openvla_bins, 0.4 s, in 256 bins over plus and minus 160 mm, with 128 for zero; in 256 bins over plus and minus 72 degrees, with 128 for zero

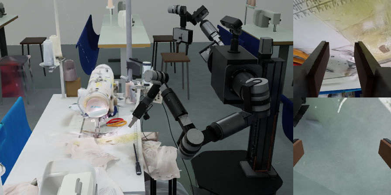R 247 -317 2555, -1 93 37, -70 -27 66, 74. L -74 130 1797, -51 76 41, -27 31 -91, 24. Base. Head 16 36. Camera 830, 0 -93 -36

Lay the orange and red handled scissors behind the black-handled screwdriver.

128 128 128 128 128 128 255 103 116 190 132 107 125 78 128 128 128 128 128
